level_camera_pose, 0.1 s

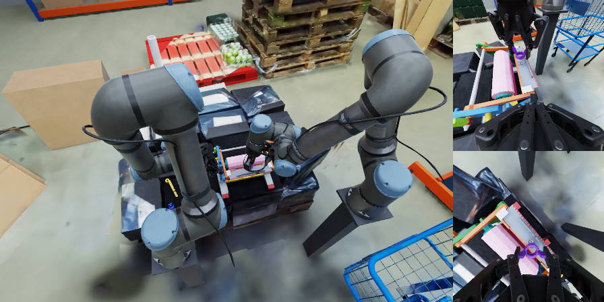R 110 914 612, -5 100 3, -45 0 -89, 55. L -35 929 579, 69 72 -3, -4 -1 -100, 0. Camera 1146, -1 79 61, 100 1 0
R527729403495600503455500411055 L491732395569572497496499400000

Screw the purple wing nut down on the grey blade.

R528730403495600503454500411014 L491732395569572497497499400000
